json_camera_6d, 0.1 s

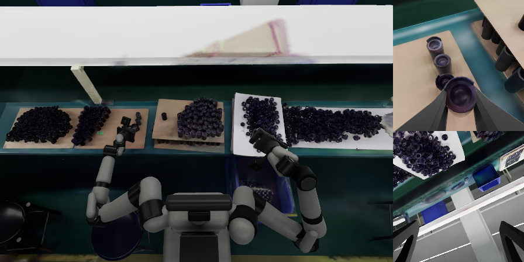R 268 23 872, 1 -40 92, -85 -48 -20, 89. L -357 -18 1262, 29 -45 85, 93 32 -15, 26. Camera 1197, 1 -48 -88
{"right": {"position": [0.268, 0.023, 0.872], "rotation": [-0.520, 0.780, 0.347, -0.854, -0.479, -0.204], "gripper": 0.089}, "left": {"position": [-0.357, -0.018, 1.262], "rotation": [0.208, -0.834, -0.511, 0.934, 0.325, -0.150], "gripper": 0.026}}

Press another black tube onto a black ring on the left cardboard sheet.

{"right": {"position": [0.267, 0.022, 0.870], "rotation": [-0.520, 0.780, 0.347, -0.854, -0.479, -0.204], "gripper": 0.089}, "left": {"position": [-0.358, 0.008, 1.304], "rotation": [0.195, -0.841, -0.505, 0.928, 0.324, -0.182], "gripper": 0.000}}
